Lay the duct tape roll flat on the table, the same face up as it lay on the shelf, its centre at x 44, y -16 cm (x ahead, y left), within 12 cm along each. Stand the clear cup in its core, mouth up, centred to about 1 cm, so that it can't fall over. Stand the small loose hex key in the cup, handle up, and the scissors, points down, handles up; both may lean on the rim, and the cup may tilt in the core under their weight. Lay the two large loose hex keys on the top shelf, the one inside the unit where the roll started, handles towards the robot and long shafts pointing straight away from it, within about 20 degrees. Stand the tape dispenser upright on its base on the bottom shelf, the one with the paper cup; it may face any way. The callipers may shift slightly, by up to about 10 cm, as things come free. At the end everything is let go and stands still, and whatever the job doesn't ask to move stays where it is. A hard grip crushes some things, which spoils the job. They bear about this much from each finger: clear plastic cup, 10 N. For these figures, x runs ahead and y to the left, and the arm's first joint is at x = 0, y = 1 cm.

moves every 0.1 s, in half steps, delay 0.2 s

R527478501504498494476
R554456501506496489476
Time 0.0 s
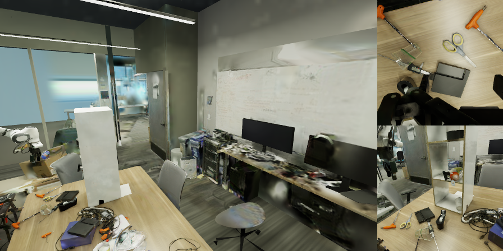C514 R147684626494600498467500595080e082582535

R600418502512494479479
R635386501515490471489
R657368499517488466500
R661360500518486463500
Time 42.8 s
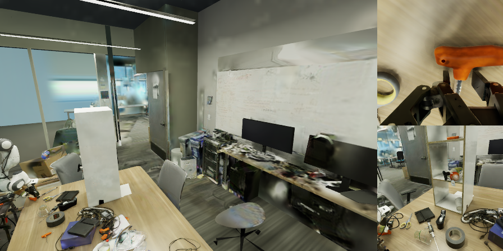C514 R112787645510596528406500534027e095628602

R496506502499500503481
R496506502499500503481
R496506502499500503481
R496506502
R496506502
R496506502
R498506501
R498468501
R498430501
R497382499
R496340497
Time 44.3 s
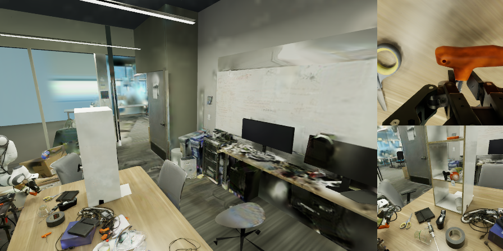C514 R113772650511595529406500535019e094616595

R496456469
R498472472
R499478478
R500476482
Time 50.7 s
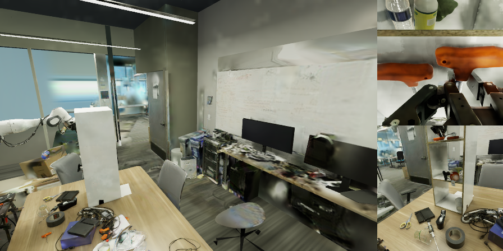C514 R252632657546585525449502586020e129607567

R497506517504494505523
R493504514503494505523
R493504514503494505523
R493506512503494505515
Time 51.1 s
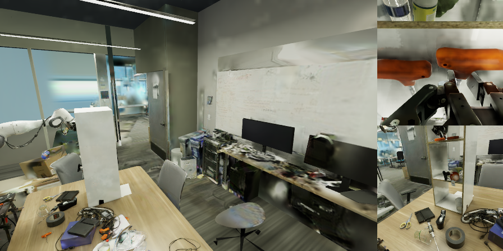C514 R253633658546585525449502586023e132610569

R494510511503494505506
R496510506
R499506503
hold
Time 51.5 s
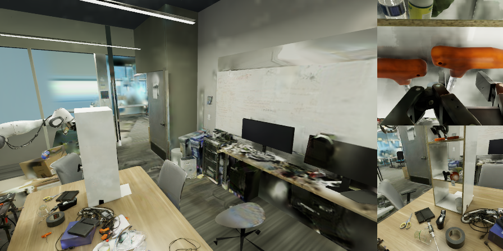C514 R253633660544585527447500585042e132611569

hold
hold
hold
hold
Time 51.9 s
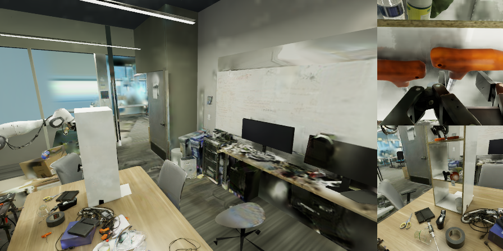C514 R253633660543586528447499585042e133611569

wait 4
R485482492
R472462482
R441456464
R409456443
R373470423497500504500
R347484404495502504500
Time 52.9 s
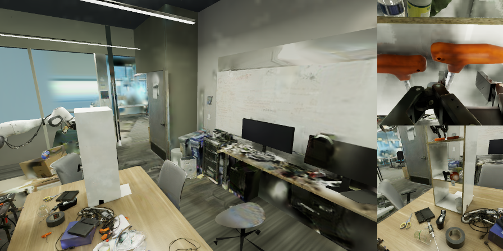C514 R250629659544585529447499585042e130608567

R329510390489502510500
R319536377484502514500
R339580383484504512538
R361608388486506507538
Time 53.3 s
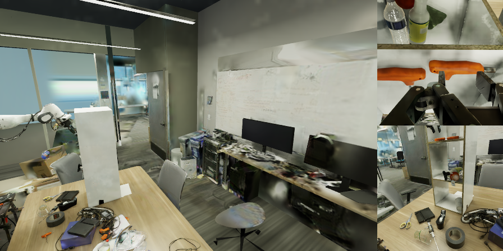C514 R234623649540587529445498584042e116593557

R403648402487508495535
R433678414489508485526
R454700425491508480517
R461706432492506479509
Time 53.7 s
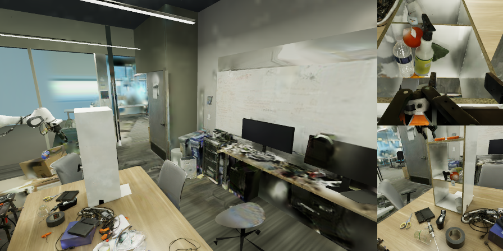C514 R218636636537591522445502584067e103585544

R467702434495502480500
R469694435496500482500
R471688438499496487500
R475688446501492493500
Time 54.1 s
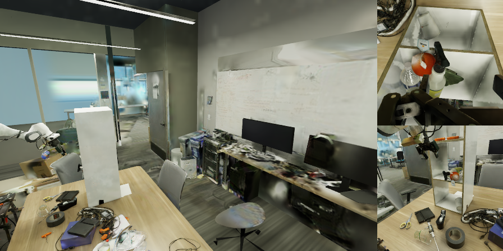C514 R215667628544588516447511584080e100584541

R478690453502488499500
R481692456504484503500
R484692457504480509500
R485692458503474512500
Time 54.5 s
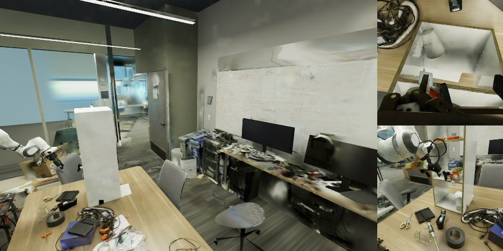C514 R212700618545588516444514581080e108587545

R488692459506472517500
R487690464508470518500
R489690468510470517500
R494688472510472517500
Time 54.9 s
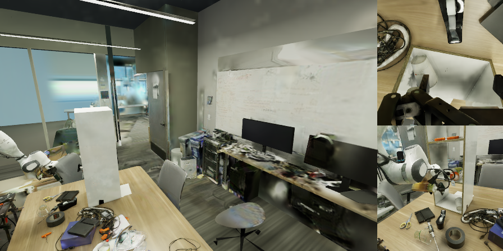C514 R210730610534592521433508573080e124595547

R504674494510478511500
R513660514508482503500
R516626534508488498500
R517598541505490496500
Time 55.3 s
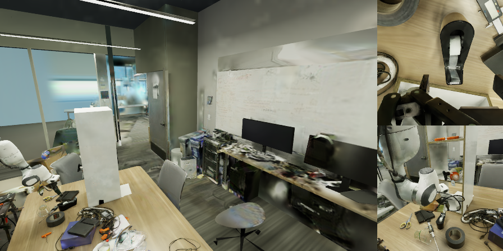C514 R209753603524594525426501567080e142607544

R514558535504492494500
R512526525501494493500
R508506516501494493500
R502496510499496494500
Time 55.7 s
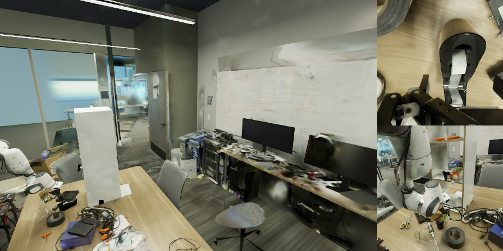C514 R211769607522593529424498565080e152620546

R499494507500496496500
R496496506500496496500
R495496504
R495498503
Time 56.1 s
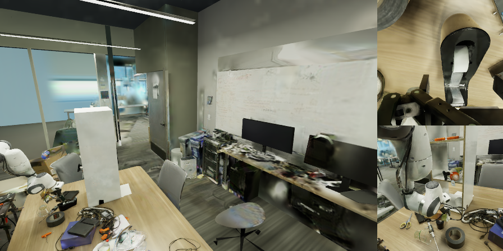C514 R212769608523593529424499565080e152621547

R494498501
R493500499
R493500499
R494500496
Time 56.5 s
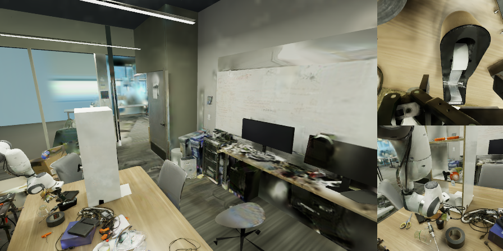C514 R212769608524593529422500563080e152621548

R496498497
hold
hold
hold
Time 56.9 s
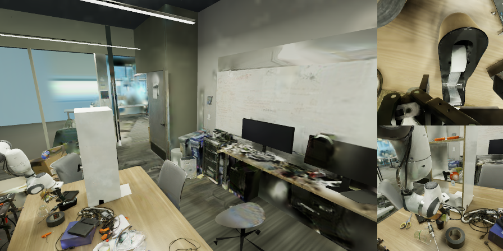C514 R212769608524593529423500564080e152621548

hold
hold
hold
hold
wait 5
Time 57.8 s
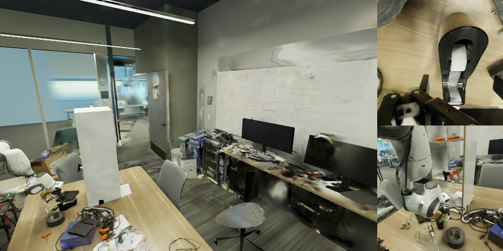C514 R212769608524593529423500564080e152621548

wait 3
R500512504
R502522508
R501534513500498500500
R502546514
R505560515
R510566517
R515570517
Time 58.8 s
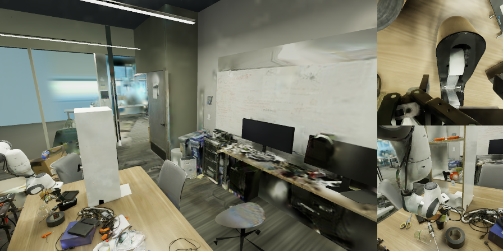C514 R210770608523593529423499564080e153622548

R517570517
R518554514
R518540514
R518528514500498496460
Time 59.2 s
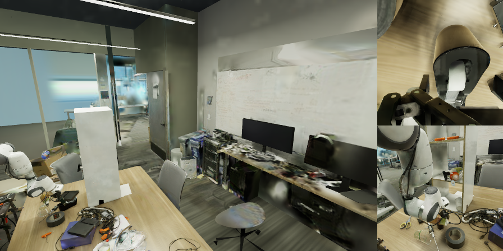C514 R210777608522593529423498564080e155627550

R517520512500496496460
R515518513500496496460
R512518512500496496460
R508520512501496497460
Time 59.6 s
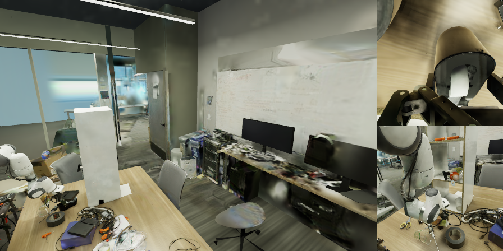C514 R210779608522593529423498564064e156629550

R508518512501496497460
R508518512501496497460
R508518512
R508518512
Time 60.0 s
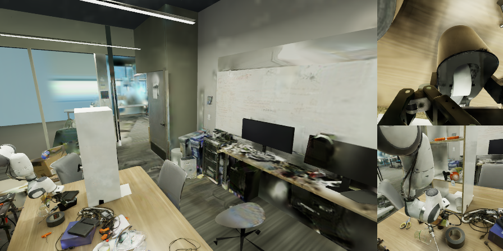C514 R211779609523593529423499564060e156629550

R508518512
R508518512
R508484512
R508448512
R508424512
R507400510
R502412504
R495432494
R489456490
R486470489
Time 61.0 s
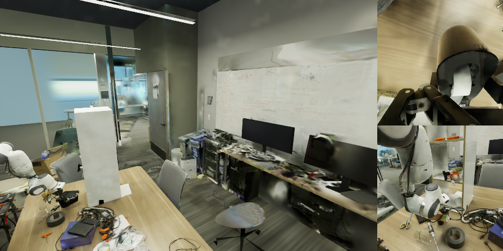C514 R213771611524592530422500563060e154625550

R488476493
R491476495
R496474495
R498478496
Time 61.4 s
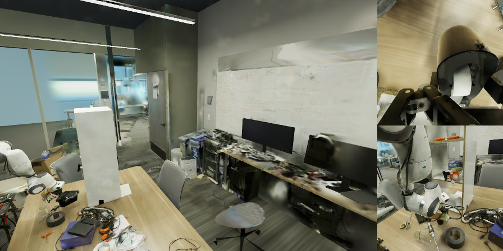C514 R212769610523593530422499563060e153622549

R499486498
R499496498
hold
R501506502
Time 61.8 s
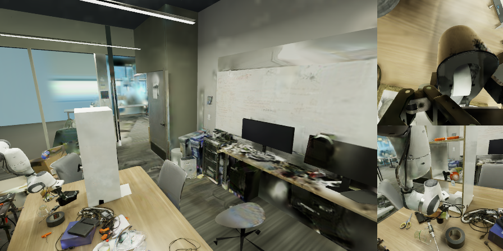C514 R212766610523593530422499563060e151620547

R502506504
R504506503
R504504503
R515494533504510494490
R528482560507518490490
R549464610518532476490
R567448648528542465490
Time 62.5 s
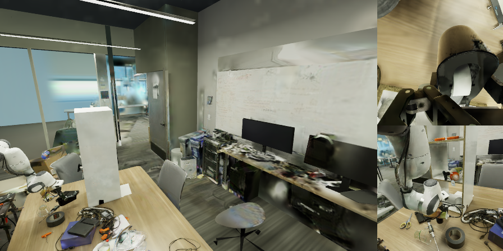C514 R212766610524593530423499563060e150620549

R575446664525544468490
R576454663521542475490
R595482641520534477490
R613506619520528473490
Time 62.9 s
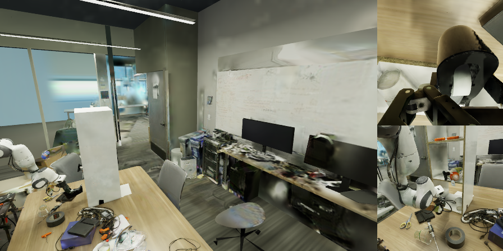C514 R218758629540586533435501576060e145621565

R632540593518520472490
R640566578517514470490
R638576572517508470490
R631576571517506470490
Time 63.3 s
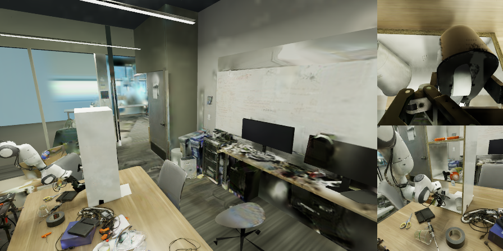C514 R229756647550579535444499583060e140631579

R608564566515504475490
R590550560514504478490
R573540552512504483490
R566532546509504487490
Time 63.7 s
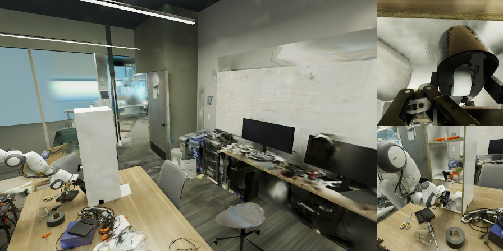C514 R244766654558573537446500584060e145651583

R559532541507502490490
R554530539505502491490
R540526530504502494490
R525524521504502494490
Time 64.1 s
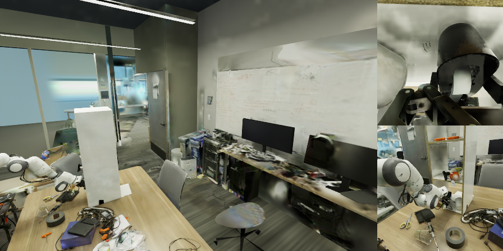C514 R252771659561569539446500584060e146664583

R513520514504502494521
R507518510503502496521
R503516507503502496521
R503518505501502497514
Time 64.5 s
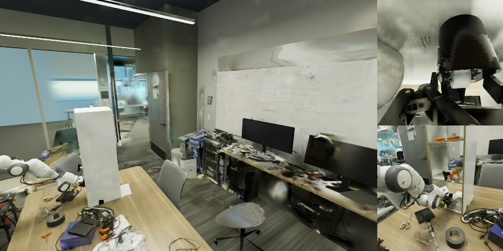C514 R256772661562568540446500584063e146670583

R497522504499502498505
R495518503
R494512505
R495502504
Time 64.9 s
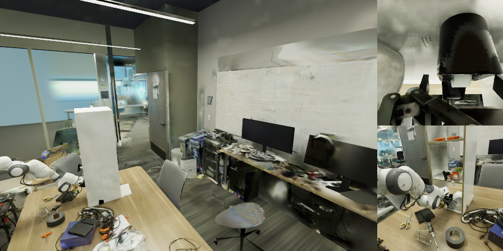C514 R257773661563567539447500585080e145673583

R500496500
R503494496
R502496495
R500498496
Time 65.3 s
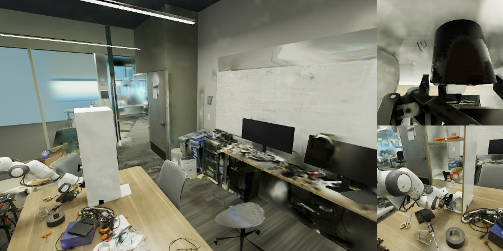C514 R256774663563567540447501585080e144675583

hold
hold
hold
hold
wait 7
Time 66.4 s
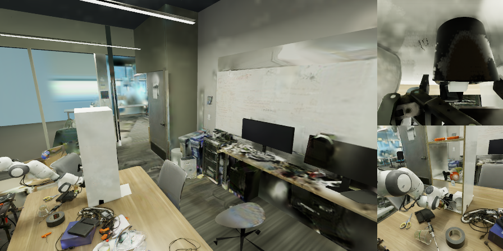C514 R256774662563567539447501585080e144675583

hold
hold
hold
hold
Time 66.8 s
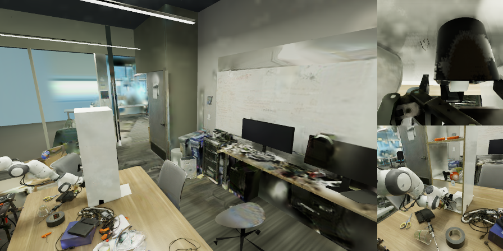C514 R256773662563567539447501585080e144674584

hold
R486492493
R473486484
R463476478
R456470472
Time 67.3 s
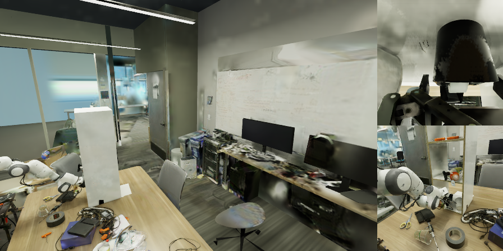C514 R255774662563567539447500585080e144673584

R444462465
R431454457
R416446449497496499500
R407440442495496503500
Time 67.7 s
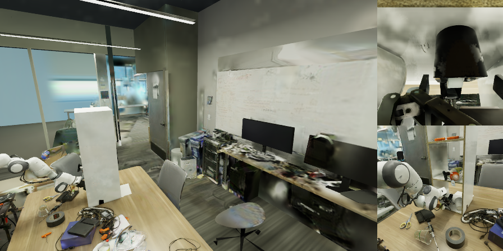C514 R250770658563567539448499586080e144664584

R385430430489496510500
R371420417483494519500
R360414404483498534500
R356414391483500548500
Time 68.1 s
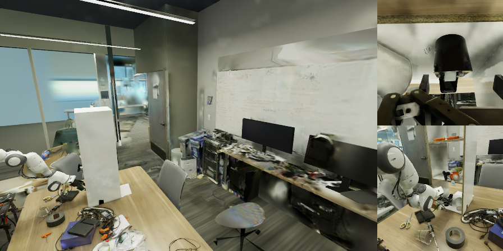C514 R238764651561569538449498586080e142647584

R375432380490516569460
R398448371496530581460
R427464368501544588460
R450476373505554590460
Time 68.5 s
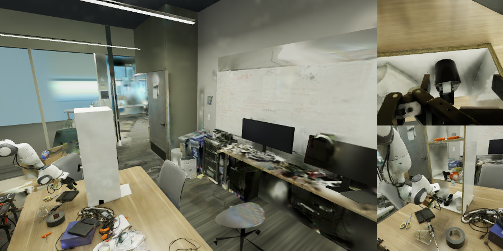C514 R219756639542586531455490589073e139623574

R462488381507562590470
R468496394508566589479
R471498405509564586489
R480500414509562586500
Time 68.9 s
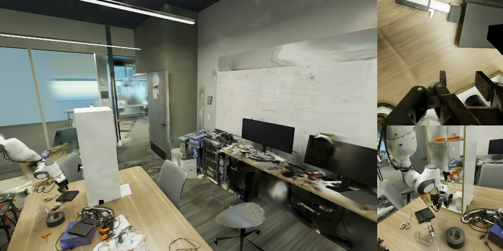C514 R207753618503597524488476596035e141610553

R488498417508554587500
R495502418506548588500
R503510421505540586500
R509520421502536585500
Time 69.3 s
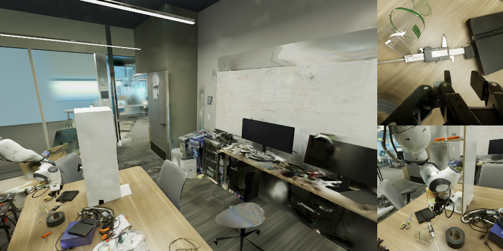C514 R196752602465589530525478594029e145610542

R512536432500530575500
R516550444497526565500
R517580470495520546500
R515606489493516532500
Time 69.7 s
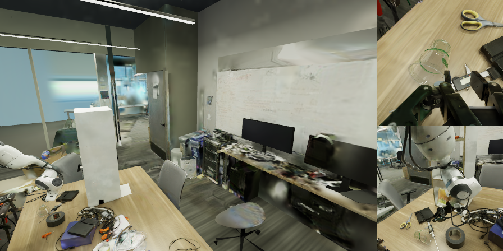C514 R190750588436567537545494589029e153619534

R517610503493512519500
R519606507493510510500
R526576503495508504500
R535552499494508501500
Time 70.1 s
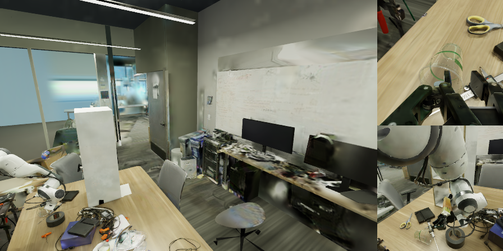C514 R186761586427555540549502587029e160632531

R540536497494506496500
R541528494494506496500
R537526494494506496500
R534526493492506497500
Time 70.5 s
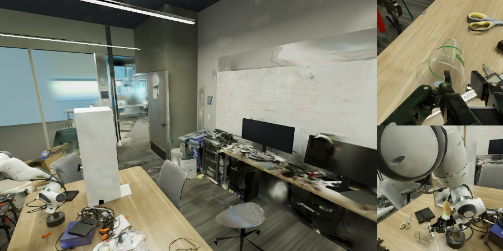C514 R185766587426553541550503587029e162638532

R530526493495506498500
R522520496496504497500
R515512499
R510504502
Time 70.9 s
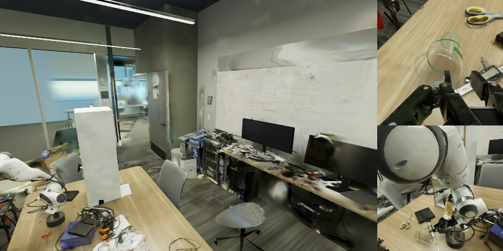C514 R188768586427555541551505586029e163639532

R505500502
hold
hold
hold
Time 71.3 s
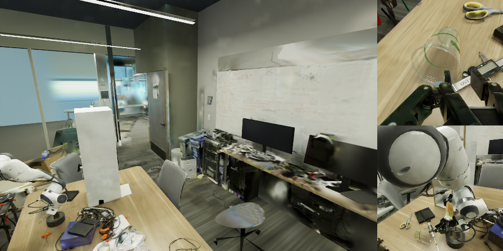C514 R190769586428555541552505585029e163641533

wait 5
R497498499
R497498499
R496498500
R496498500
R497496499
R497496499
R500496500
R500496500
